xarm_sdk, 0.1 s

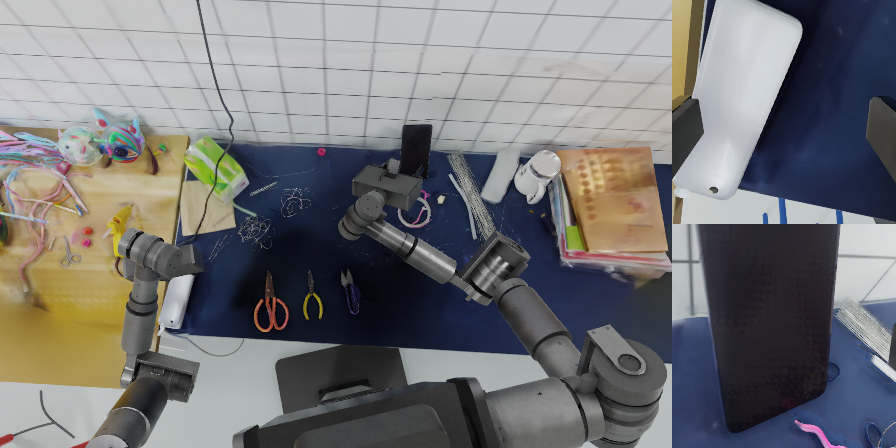R 603 -277 95, 59 -65 -48, -58 -76 31, 79. L 439 336 102, 0 0 -100, -1 -100 0, 61. Camera 121 20 1287, 29 -7 -95, -22 -98 0
right.set_servo_cartesian([602.9, -276.7, 94.6, 147.5, -55.2, -9.9])
right.set_gripper_position(843)
left.set_servo_cartesian([439.1, 336.1, 102.1, 179.8, 0.1, -0.4])
left.set_gripper_position(646)

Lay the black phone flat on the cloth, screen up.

right.set_servo_cartesian([612.7, -284.2, 90.6, 147.3, -55.0, -9.8])
right.set_gripper_position(850)
left.set_servo_cartesian([438.9, 335.9, 102.0, 179.7, 0.1, -0.4])
left.set_gripper_position(637)
